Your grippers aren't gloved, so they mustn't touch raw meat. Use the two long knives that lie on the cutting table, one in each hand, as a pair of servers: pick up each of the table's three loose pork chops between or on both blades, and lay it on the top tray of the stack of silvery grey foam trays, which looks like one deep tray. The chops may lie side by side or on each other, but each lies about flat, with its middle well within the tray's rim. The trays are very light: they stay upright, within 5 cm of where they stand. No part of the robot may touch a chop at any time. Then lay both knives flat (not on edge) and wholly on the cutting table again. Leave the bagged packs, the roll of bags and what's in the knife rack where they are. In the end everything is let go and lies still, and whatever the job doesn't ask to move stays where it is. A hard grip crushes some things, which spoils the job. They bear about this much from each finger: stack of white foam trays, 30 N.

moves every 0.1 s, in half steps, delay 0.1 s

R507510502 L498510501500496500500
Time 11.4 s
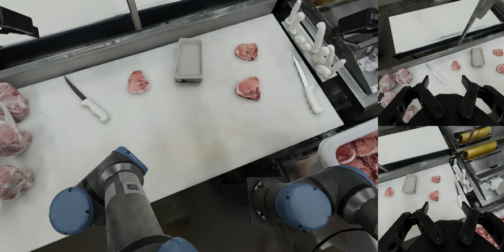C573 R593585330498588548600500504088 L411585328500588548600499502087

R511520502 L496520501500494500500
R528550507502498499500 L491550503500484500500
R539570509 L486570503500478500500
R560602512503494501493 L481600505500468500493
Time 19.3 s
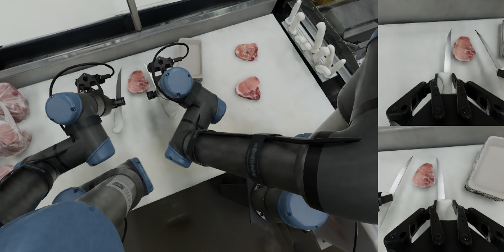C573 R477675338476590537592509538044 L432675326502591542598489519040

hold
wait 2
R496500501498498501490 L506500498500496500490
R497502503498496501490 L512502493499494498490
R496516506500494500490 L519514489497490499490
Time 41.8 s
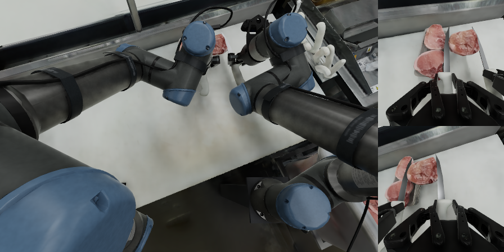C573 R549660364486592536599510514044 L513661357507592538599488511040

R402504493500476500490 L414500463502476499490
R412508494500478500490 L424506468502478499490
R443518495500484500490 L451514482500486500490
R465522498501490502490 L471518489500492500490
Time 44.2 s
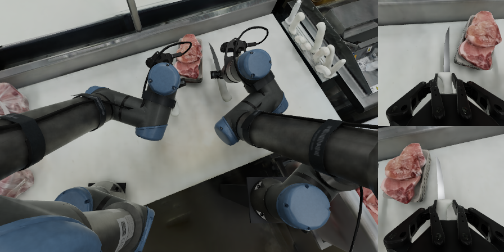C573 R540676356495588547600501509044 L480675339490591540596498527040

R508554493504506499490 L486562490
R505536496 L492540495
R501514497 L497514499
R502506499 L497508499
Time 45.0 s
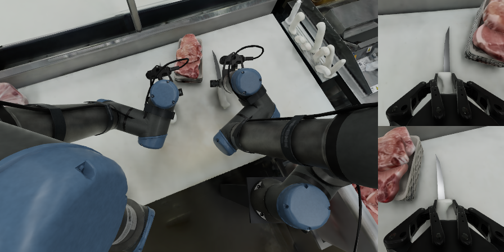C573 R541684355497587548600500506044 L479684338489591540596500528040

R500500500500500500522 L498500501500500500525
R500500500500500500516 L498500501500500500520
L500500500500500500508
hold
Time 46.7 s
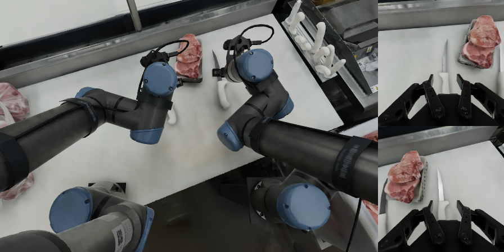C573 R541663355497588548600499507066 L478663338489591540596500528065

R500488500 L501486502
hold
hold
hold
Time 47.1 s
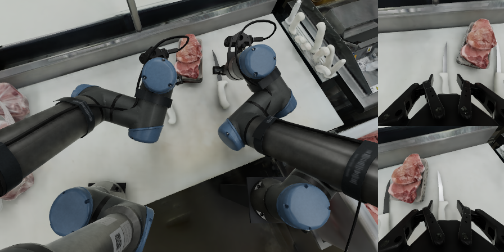C573 R541662355497588548600499507066 L479662338489591540596500528065

hold
hold
hold
hold
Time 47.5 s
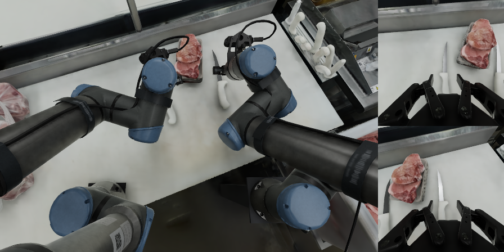C573 R541662355497588548600500507066 L479662338489591540596500528065

hold
hold
hold
hold
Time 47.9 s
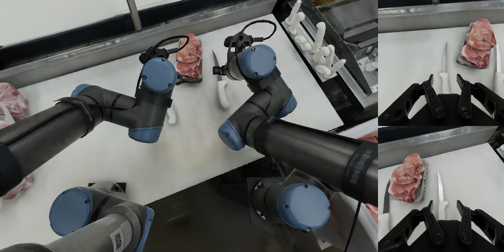C573 R541662355497588548600500507066 L479662338489591540596500528065

hold
hold
hold
hold
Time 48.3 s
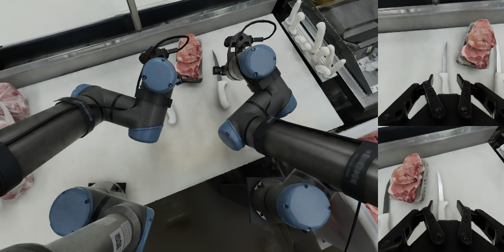C573 R541662355497588548600499507066 L479662338489591540596500528065

done
